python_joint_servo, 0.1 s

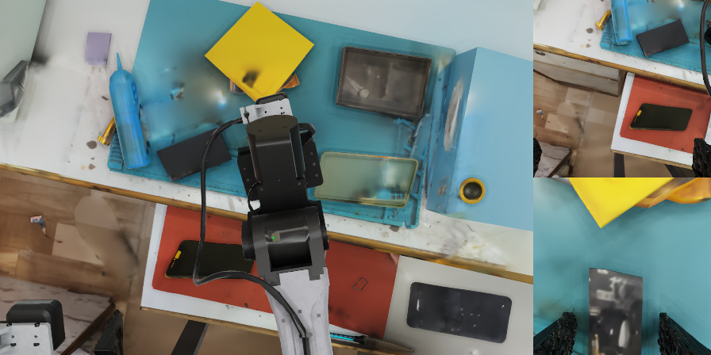R joints 22 129 109 -49 -2 -4, 483 46 63, 31 15 -94, 43 -90 0, 53. L joints 13 76 99 -84 0 -1, 270 215 303, 45 10 -89, 23 -97 1, 94. Camera 531 34 831, -13 2 -99, 20 -98 -5
right.servo_j([0.379, 2.252, 1.898, -0.861, -0.028, -0.070])
right.gripper.move(0.053)
left.servo_j([0.228, 1.335, 1.722, -1.467, 0.007, -0.012])
left.gripper.move(0.094)

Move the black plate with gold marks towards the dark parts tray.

right.servo_j([0.381, 2.252, 1.890, -0.859, -0.027, -0.069])
right.gripper.move(0.052)
